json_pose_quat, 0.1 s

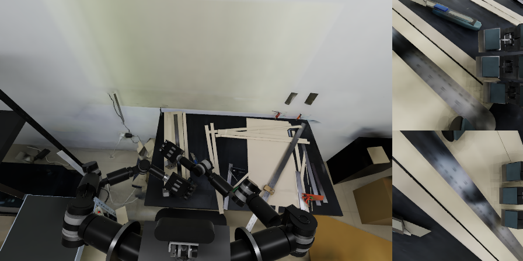R 503 143 26, 9 -36 -93, -97 -25 0, 74, tips -111 -53 139, -128 -135 134, -105 -158 138, -81 -177 131. L 310 68 17, 51 3 -86, 15 -99 6, 28, tips -112 67 130, -105 108 128, -75 119 127, -53 138 120. Camera -87 -24 1340, 54 1 -84, 5 -100 2
{"right": {"position": [0.503, 0.143, 0.026], "rotation": [0.118, 0.776, -0.602, 0.149], "gripper": 0.074, "thumb": [-0.111, -0.053, 0.139], "index": [-0.128, -0.135, 0.134], "middle": [-0.105, -0.158, 0.138], "ring": [-0.081, -0.177, 0.131]}, "left": {"position": [0.310, 0.068, 0.017], "rotation": [0.007, 0.961, 0.081, 0.265], "gripper": 0.028, "thumb": [-0.112, 0.067, 0.130], "index": [-0.105, 0.108, 0.128], "middle": [-0.075, 0.119, 0.127], "ring": [-0.053, 0.138, 0.120]}}

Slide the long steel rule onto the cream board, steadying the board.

{"right": {"gripper": 0.073}, "left": {"position": [0.310, 0.068, 0.019], "rotation": [0.007, 0.961, 0.081, 0.264], "gripper": 0.041, "index": [-0.107, 0.111, 0.132], "middle": [-0.082, 0.129, 0.131], "ring": [-0.060, 0.148, 0.124]}}
